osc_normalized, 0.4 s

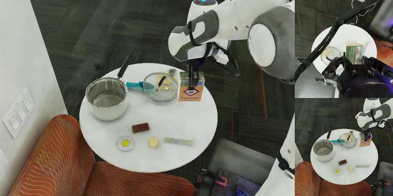R 364 -377 190, -1 0 -100, -43 90 0, 51. Camera 186 381 970, 29 -59 -75, -90 -44 0

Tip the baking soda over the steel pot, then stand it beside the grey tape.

[0.003, -0.003, 0.001, 0.000, 0.000, 0.000, 0.75]
